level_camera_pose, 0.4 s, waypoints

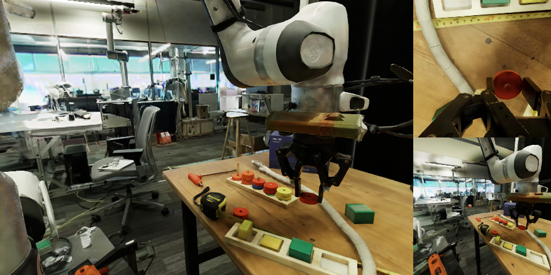R 204 217 428, 0 100 0, -80 0 59, 36. Camera 290, -1 21 98, 100 3 0
R551554357500600500420500559036

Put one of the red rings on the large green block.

R578556361500600500430500571000
